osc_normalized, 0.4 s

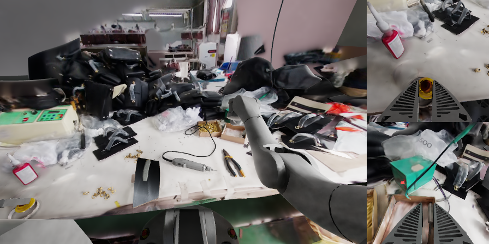R 537 -342 96, 64 -43 -64, -42 -89 18, 25. L 77 619 61, 57 1 -82, 2 -100 1, 33. Base. Camera -238 23 581, 86 0 -51, 0 -100 -1

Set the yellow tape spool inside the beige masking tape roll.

[-0.003, 0.003, -0.005, 0.000, 0.000, 0.000, 0.58, -0.031, 0.041, -0.157, 0.003, 0.004, 0.007, 0.53, 0.000, 0.000, 0.000]
